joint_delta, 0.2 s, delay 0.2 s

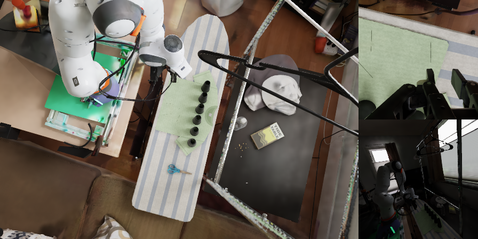R joints 35 21 4 -161 24 182 -2, 285 187 257, -1 0 -100, -26 96 1, 26. Camera 435 -202 1425, -5 15 -99, 95 30 0

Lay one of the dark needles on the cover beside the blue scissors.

R447670536569473608478501
